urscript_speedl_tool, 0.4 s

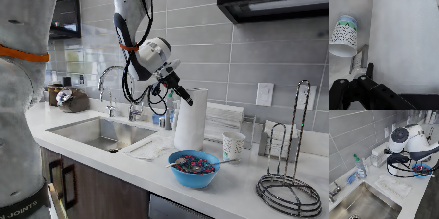R 122 152 858, 67 73 9, -14 0 99, 88. Camera 370, 1 21 98, 100 -3 0

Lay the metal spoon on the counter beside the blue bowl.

speedl(in_tool([0.097, -0.043, -0.090, 0.02, 0.15, 0.05]), a=5)
rq_move(0)
